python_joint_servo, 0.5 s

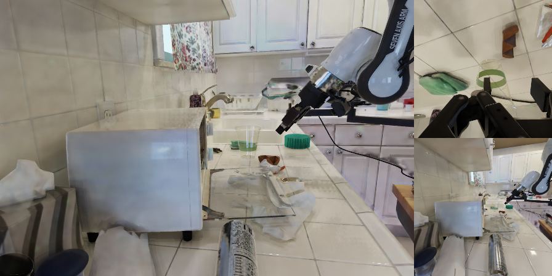R joints -62 8 17 -158 -41 206 13, 445 -254 118, 61 -16 -78, 27 96 1, 52. Camera 406 591 278, 33 -92 -22, -94 -33 -3
arm.servo_j([-1.081, 0.138, 0.291, -2.760, -0.716, 3.601, 0.224])
arm.gripper.move(0.052)

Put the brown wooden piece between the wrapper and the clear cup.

arm.servo_j([-1.092, 0.129, 0.296, -2.763, -0.737, 3.602, 0.238])
